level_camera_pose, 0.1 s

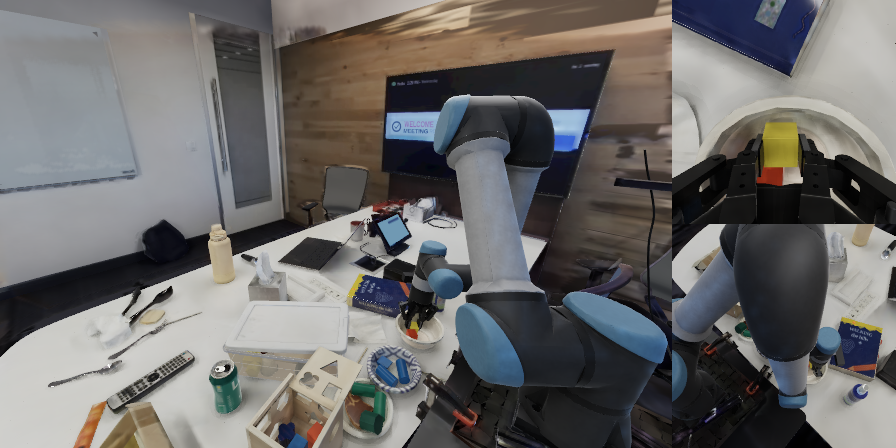R 271 644 739, -10 99 -1, 99 10 8, 28. Camera 684, 0 36 93, 100 -1 0
R568661435490599499599510508028

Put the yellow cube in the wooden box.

R568655435490599499599510508000
